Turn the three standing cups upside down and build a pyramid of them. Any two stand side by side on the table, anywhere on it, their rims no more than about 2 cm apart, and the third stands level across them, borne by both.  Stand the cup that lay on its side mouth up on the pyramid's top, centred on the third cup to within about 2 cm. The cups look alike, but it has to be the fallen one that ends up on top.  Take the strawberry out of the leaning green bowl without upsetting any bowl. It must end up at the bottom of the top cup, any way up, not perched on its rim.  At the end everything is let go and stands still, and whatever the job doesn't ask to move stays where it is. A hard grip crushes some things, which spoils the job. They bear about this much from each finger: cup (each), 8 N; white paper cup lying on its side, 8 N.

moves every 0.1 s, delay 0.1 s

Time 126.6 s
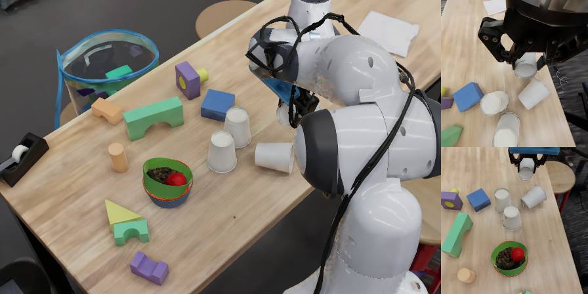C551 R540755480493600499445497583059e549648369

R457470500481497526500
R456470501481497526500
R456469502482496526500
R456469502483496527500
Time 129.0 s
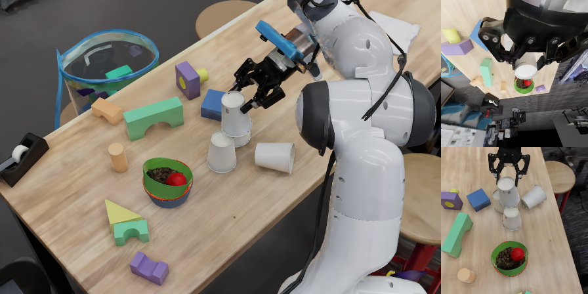C551 R506742477423544453450504586059e555667400

R489489501500497507500
R491490501500497506500
R495493501500498504500
R499495501
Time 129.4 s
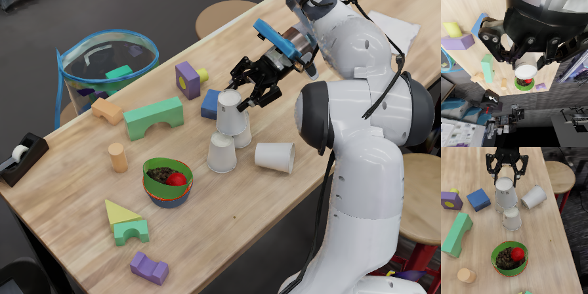C551 R503741477422540452448501585059e555668401

R500497501
hold
hold
hold
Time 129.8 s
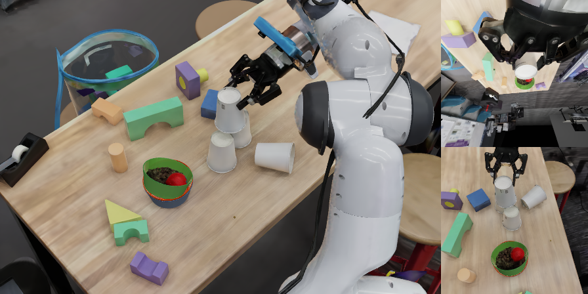C551 R503740477422539451447500585059e555669402

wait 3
R502506499499500502500
R503510498499500505500
R503513498499500505500
R503515499499500504500
R501511499
